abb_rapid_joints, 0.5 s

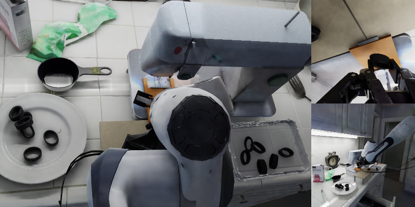R joints 41 30 -42 -113 13 164 22, 728 -8 117, 48 -20 -86, 40 92 1, 31. Camera 457 198 709, 41 -27 -87, -12 -96 25
MoveAbsJ [41.1,30.3,-41.5,-113.1,12.7,163.8,21.9], vmax, fine, tool0;
g_MoveTo 30.6;

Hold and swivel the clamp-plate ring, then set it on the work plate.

MoveAbsJ [53.1,44.2,-55.9,-101.8,12.5,146.4,53.9], vmax, fine, tool0;
g_MoveTo 0.0;
